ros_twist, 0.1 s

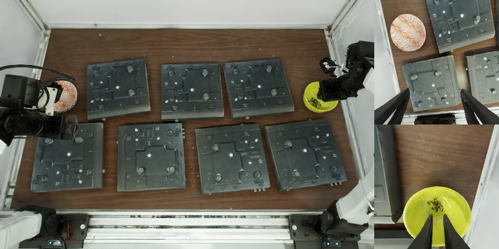R 418 -453 59, 22 4 -97, 14 -99 -1, 17. L 266 362 162, 32 -4 -95, -13 -99 0, 88. Camera -1 6 861, 36 0 -93, 0 -100 0

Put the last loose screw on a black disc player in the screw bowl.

right_twist: {linear: {x: -0.012, y: -0.001, z: 0.123}, angular: {x: 0.01, y: 0.02, z: -0.02}}
right_gripper: {position: 0.059}
left_twist: {linear: {x: 0.000, y: 0.000, z: 0.000}, angular: {x: 0.00, y: 0.00, z: 0.00}}
left_gripper: {position: 0.088}
